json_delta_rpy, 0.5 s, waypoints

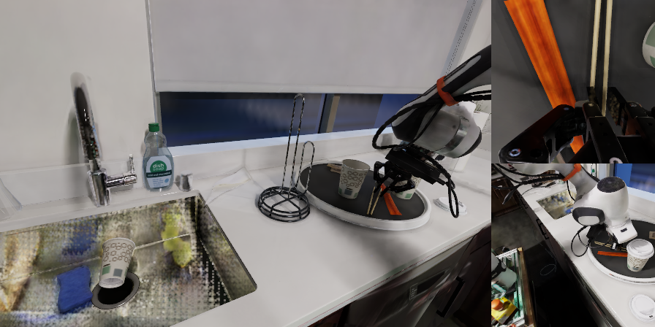R 606 -162 47, 29 11 -95, 79 54 30, 15. Camera 112 534 421, 85 -34 -40, -34 -94 7

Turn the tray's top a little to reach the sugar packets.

{"arm": {"position": {"x": -69.1, "y": -31.7, "z": 26.1}, "rotation": {"roll": -11.4, "pitch": 10.1, "yaw": -2.4}, "grip": 0.03}}
